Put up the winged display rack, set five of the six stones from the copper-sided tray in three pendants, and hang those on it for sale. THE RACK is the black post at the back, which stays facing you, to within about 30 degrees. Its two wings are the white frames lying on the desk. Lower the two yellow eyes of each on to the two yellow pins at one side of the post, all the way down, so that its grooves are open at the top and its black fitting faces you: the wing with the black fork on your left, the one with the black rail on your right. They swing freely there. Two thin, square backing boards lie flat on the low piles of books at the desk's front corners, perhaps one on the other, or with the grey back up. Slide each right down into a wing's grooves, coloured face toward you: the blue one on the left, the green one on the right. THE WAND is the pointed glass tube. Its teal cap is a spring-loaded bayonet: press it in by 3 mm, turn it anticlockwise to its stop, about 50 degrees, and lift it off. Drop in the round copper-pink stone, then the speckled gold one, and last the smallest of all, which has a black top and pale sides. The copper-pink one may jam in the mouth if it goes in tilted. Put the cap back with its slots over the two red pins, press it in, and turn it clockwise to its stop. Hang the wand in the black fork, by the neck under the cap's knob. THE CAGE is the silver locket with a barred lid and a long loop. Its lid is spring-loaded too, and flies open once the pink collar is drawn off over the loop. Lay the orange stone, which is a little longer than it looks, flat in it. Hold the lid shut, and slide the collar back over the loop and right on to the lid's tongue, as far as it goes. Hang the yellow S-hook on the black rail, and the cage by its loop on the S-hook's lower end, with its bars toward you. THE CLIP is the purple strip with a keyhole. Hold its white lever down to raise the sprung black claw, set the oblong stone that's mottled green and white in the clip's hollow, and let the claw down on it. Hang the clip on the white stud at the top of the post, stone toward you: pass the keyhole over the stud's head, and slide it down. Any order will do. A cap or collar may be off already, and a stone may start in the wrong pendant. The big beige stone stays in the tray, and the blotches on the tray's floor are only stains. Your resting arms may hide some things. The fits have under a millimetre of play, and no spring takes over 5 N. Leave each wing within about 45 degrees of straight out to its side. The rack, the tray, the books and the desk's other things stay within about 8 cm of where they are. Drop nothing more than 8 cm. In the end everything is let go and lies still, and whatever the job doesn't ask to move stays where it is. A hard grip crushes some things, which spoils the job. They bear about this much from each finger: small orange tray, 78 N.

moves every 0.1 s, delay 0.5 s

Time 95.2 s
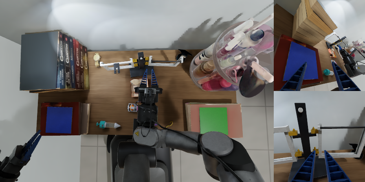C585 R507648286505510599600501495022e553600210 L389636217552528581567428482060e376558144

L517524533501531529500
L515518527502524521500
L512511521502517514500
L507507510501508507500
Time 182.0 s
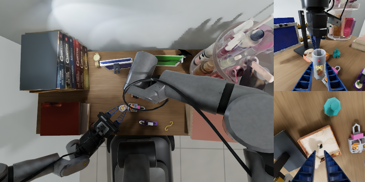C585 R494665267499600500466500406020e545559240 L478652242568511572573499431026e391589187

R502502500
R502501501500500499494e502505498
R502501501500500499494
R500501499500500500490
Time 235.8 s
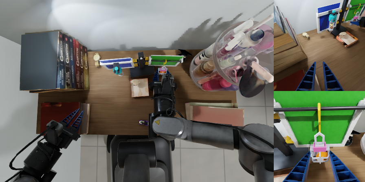C585 R523659288503545589600501496042e572588218 L432639240537550578590500457016e371553158

R500501504
R500502502
R500504502
R500505501
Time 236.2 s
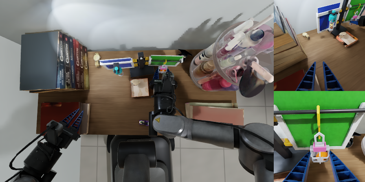C585 R523659290503545589600501496042e572588219 L432639240537550578590500457016e371553158

R500505501
R500505500
R501505499
R501504499
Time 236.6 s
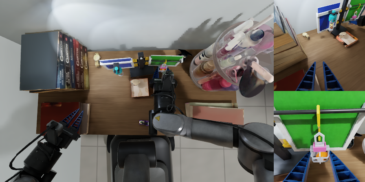C585 R523659291503545589600501496042e571588219 L432639240537550578590500457016e371553158

R500503499
hold
hold
hold
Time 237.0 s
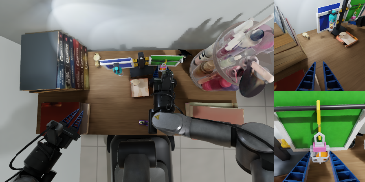C585 R523661292503545589600502496042e571588219 L432639240537550578590500457016e371553158

hold
hold
hold
hold
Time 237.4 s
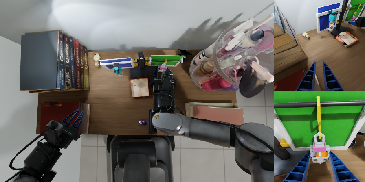C585 R523661291503545589600501496042e570589219 L432639240537550578590500457016e371553158

R500500500500500500514
R500500500500500500512
R500500500500500500510
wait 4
R500496493
R500493486
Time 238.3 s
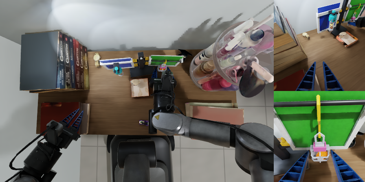C585 R523662291503545589600501496052e570589219 L432639240537550578590500457016e371553158

R499490476
R499488471
R497493471492508508500
R496498474486517514500
R493498478484523519500
R491500478482526522500e494512490
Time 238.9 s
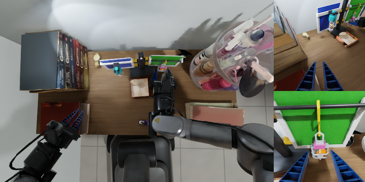C585 R523659288503544590600502496052e572588218 L432639240537550578590500457016e371553158

R491500478482526522500e494513488
R491502477483525521500
R489503468481527523490
R487503460479530525490
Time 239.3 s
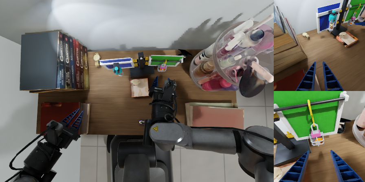C585 R523657276511557581597512478052e573589216 L432639240537550578590500457016e371553158

R485503454480529524486
R484504452481527522491
R483504447481525521495
R483503445482525520500
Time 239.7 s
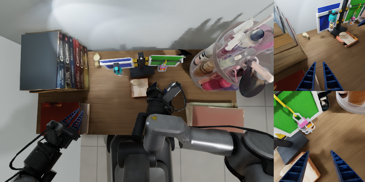C585 R520659266516581557574528439051e571594212 L432639240537550578590500457016e371553158

R484498444483523519500
R484492444483522518500e513507465
R489501461489515512500e514501475
R495514478494508507500
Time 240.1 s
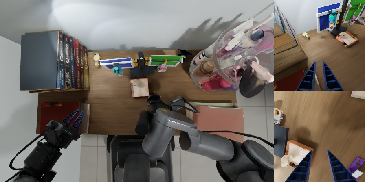C585 R513660246504597526534523409036e571599203 L432639240537550578590500457016e371553158

R499512489497504503500
R502505495
hold
hold
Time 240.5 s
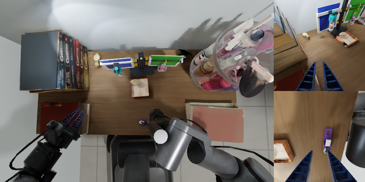C585 R507659225483598504498504400035e573604190 L432639240537550578590500457016e371553158

R499509501
R497518501
R496523498
R495522499
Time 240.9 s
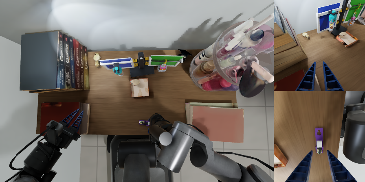C585 R506663220479598501493499400035e575604185 L432639240537550578590500457016e371553158

R497514499
R498507499
R499503499500499500465e502499505
R499502499500499500465e502498505
R501500500500499499479
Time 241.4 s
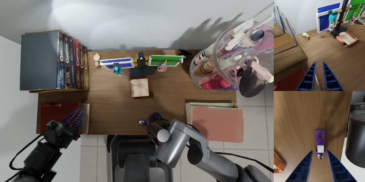C585 R505669221478598502493500400035e575605184 L432639240537550578590500457016e371553158

R501500500500500499479
R500501500500500500479
hold
hold
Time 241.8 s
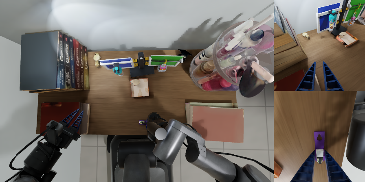C585 R504672221478598501493500400022e574605185 L432639240537550578590500457016e371553158

hold
hold
R501492500
R501484500
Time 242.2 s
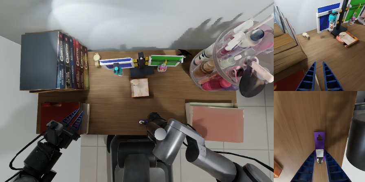C585 R504672221479598501493500400022e574604185 L432639240537550578590500457016e371553158

R499472502
R498466503
R497467510507494500490
R497471517513488500490e510489523
R497476528522479497490e515484527
R498480537529471495490
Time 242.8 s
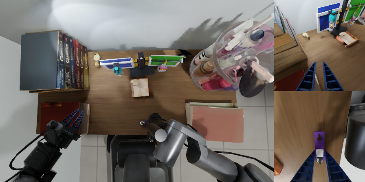C585 R505669220480598500494499400022e575604186 L432639240537550578590500457016e371553158

R496483536529471493490
R498485533527474490490
R495484533527474488490
R496483534528475486490
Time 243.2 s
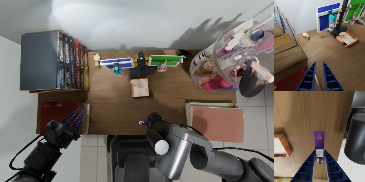C585 R504657225480597511506512401022e577601192 L432639240537550578590500457016e371553158

R496484534528476483490
R497485534528477481490
R496485535528479479490e493496512
R497485535528481477490e492498511
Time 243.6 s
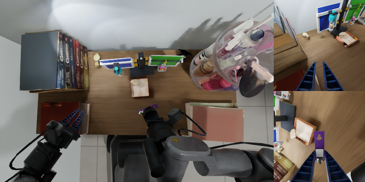C585 R503650240481589542546546424022e581596201 L432639240537550578590500457016e371553158

R495485533527484476490
R496485534527485474490
R495485535526487474490
R496485536525490473490
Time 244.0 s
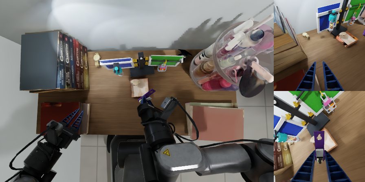C585 R502644255482570569579553468022e580592208 L432639240537550578590500457016e371553158

R495489531517494482490
R495493527509497491490e491499506
R495496525504498496490e495499503
R496497524
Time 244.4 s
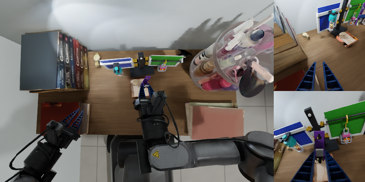C585 R501637270484543589597525505022e575591213 L432639240537550578590500457016e371553158

R497498514
R498497506
R498499500
R498498500
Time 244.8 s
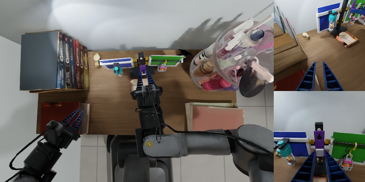C585 R499634282484527595599500516022e570590217 L432639240537550578590500457016e371553158

R498498500
R498498500
R499499500
hold
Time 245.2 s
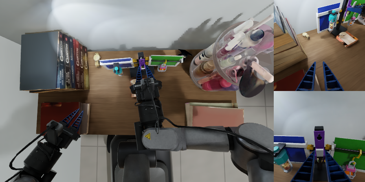C585 R498634287484527595599500517022e569589218 L432639240537550578590500457016e371553158

hold
R499500501
R499500502
R500501503499500501490
R500501503
R501500504
R501500505
R501500505
R501500505
R500500505
R500500505
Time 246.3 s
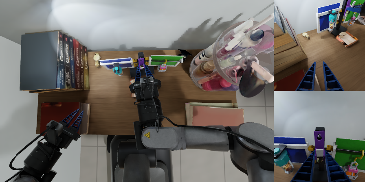C585 R498634287483527595599501517022e569589219 L432639240537550578590500457016e371553158

R500500503
hold
hold
hold
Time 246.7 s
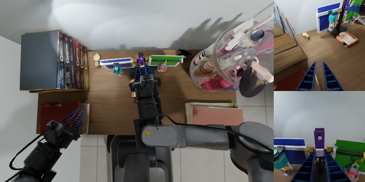C585 R498634289484527595599501517022e569589219 L432639240537550578590500457016e371553158

R500502500
R500504499
R501505499
R501506499
R501506498
R501505498
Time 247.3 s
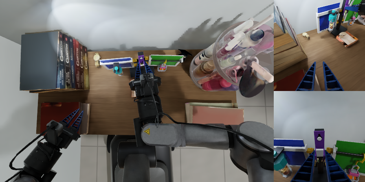C585 R498634290484527595599501517022e568588220 L432639240537550578590500457016e371553158

R501503499
R501502499
R501501499
hold
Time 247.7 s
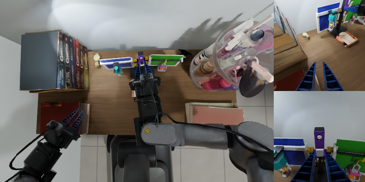C585 R498635290484527595599501517022e568589219 L432639240537550578590500457016e371553158

hold
hold
R501501500499501500514
R501500500499501500509
R500499500500500500507
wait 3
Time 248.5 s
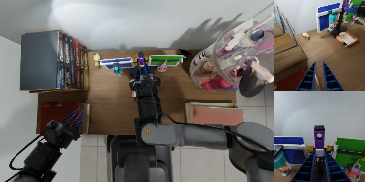C585 R498636290484527595599501517022e568589219 L432639240537550578590500457016e371553158

hold
R501499492
R502497485
R504494475
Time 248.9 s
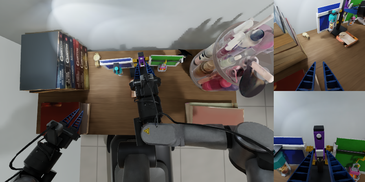C585 R498636290484528595599501516031e568589219 L432639240537550578590500457016e371553158

R505492469
R520498467499496500500
R536504467498492499500
R551509467496491497500
R551509465494489497500e561466471
R552508463492489496500e558458467
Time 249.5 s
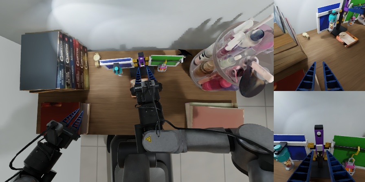C585 R499633283484527595599501516031e572589217 L432639240537550578590500457016e371553158

R554508461490491495500
R541505469492493496500
R529503478494495497500
R513501489497497499500
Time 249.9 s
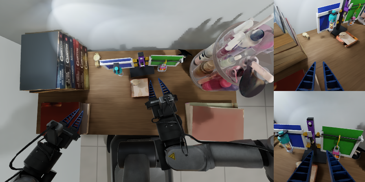C585 R513634270473530591596501528031e588582211 L432639240537550578590500457016e371553158

R506501496e504497492
Re502502494
hold
hold
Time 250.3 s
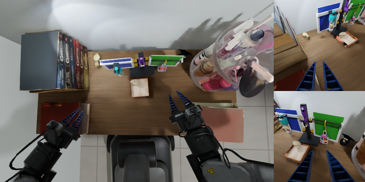C585 R531636257464542583592500540031e606566201 L432639240537550578590500457016e371553158

hold
hold
hold
hold
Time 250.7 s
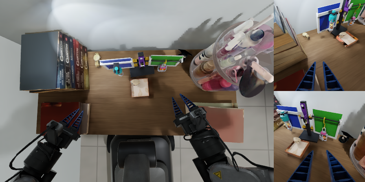C585 R534637255463544582591500541031e609562198 L432639240537550578590500457016e371553158

hold
hold
hold
hold
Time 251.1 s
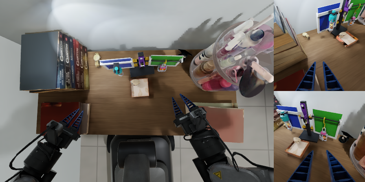C585 R534637255463544582591500541031e609562198 L432639240537550578590500457016e371553158

hold
hold
hold
hold
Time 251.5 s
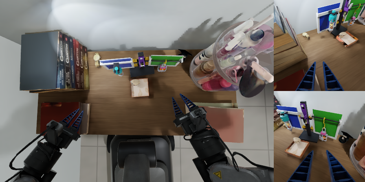C585 R534637255463544582591500541031e609562198 L432639240537550578590500457016e371553158

done
